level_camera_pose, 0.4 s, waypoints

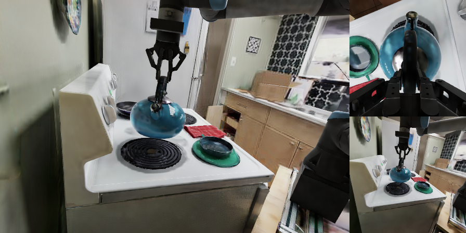R -29 60 591, 1 100 0, -100 1 4, 23. Camera 323, 5 31 95, 99 -14 0
R493515398501600500400501504023

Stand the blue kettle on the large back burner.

R491529390500600500400500504012
